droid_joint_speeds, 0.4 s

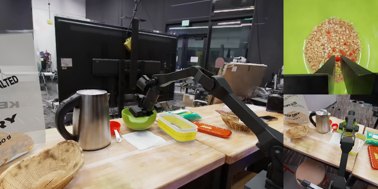R joints 8 143 125 -46 0 0, 581 85 50, 44 6 -90, 15 -99 0, 5. Camera -111 597 339, 79 -58 -18, -58 -81 5

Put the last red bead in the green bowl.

[0.00, -0.01, -0.01, 0.00, 0.01, 0.00, 0.74]
